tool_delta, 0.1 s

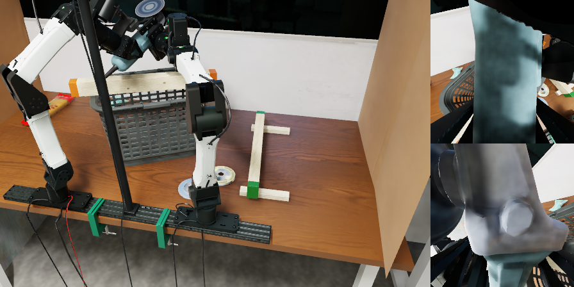R -238 372 1190, -77 -1 64, 29 88 37, 86. L -269 418 1148, 45 64 63, 80 2 -59, 56. Camera 853, 0 56 83, 100 -1 0

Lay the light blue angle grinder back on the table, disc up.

R487547485491498506501 L529477465500512498460
